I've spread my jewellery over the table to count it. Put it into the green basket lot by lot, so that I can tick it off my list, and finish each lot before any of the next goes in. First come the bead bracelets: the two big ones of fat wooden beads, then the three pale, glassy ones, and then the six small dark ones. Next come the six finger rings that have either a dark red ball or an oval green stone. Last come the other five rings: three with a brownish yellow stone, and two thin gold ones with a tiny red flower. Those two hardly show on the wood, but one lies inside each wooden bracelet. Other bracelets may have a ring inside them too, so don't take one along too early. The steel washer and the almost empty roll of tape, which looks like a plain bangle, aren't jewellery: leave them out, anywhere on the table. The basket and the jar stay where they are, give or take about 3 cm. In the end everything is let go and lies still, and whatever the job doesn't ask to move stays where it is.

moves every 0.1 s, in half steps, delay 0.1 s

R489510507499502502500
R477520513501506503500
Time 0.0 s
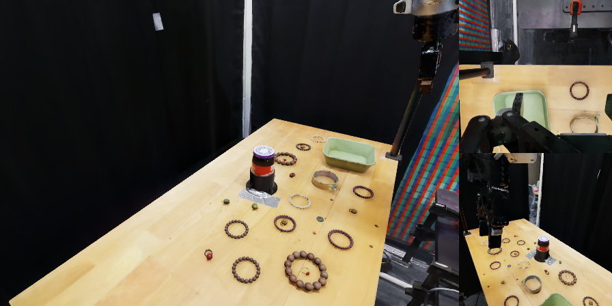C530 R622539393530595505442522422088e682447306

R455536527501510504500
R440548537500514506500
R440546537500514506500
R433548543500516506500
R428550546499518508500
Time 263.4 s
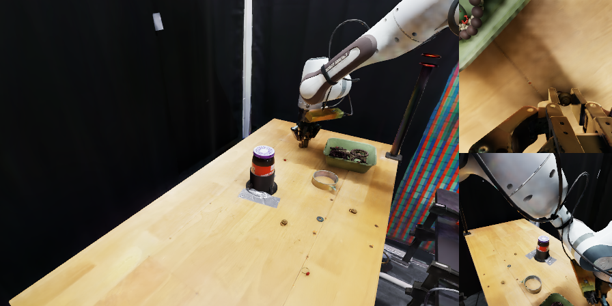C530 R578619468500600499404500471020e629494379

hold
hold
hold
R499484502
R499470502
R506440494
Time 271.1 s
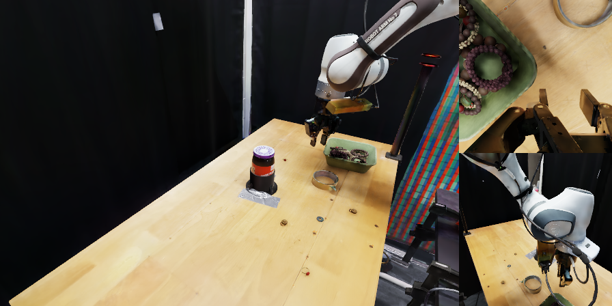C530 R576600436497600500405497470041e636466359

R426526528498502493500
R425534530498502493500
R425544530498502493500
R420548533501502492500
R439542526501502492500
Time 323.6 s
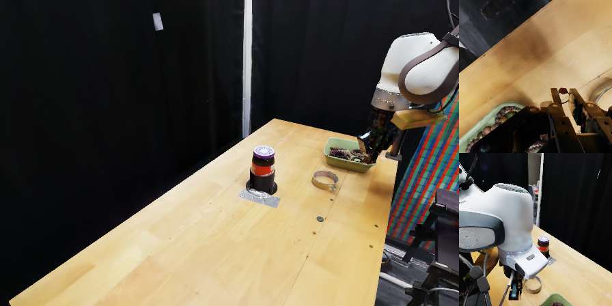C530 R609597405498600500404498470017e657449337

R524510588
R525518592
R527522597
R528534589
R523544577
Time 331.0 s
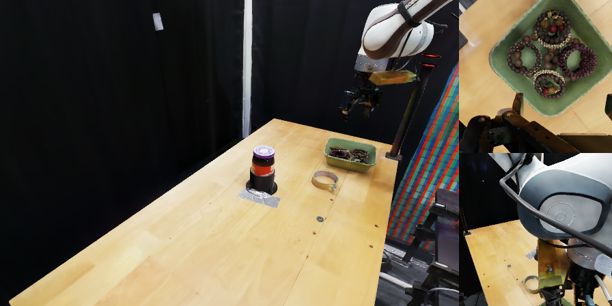C530 R613581444500600500404500471088e652455350

done
